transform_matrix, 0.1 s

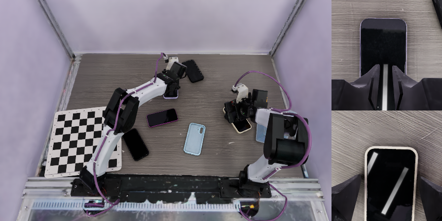R 350 -309 20, 62 31 -72, 43 -90 -2, 89. L 512 -6 38, 74 2 -67, 3 -100 1, 21. Camera -175 -8 956, 50 3 -87, 1 -100 -2
right matrix: 0.657 0.430 0.619 0.350 0.300 -0.903 0.308 -0.309 0.691 -0.017 -0.723 0.020; gripper: 0.089
left matrix: 0.668 0.032 0.743 0.512 0.030 -0.999 0.016 -0.006 0.743 0.012 -0.669 0.038; gripper: 0.021

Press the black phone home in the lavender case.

right gripper: 0.090
left matrix: 0.681 0.034 0.732 0.507 0.013 -0.999 0.034 -0.002 0.732 -0.014 -0.681 0.027; gripper: 0.020
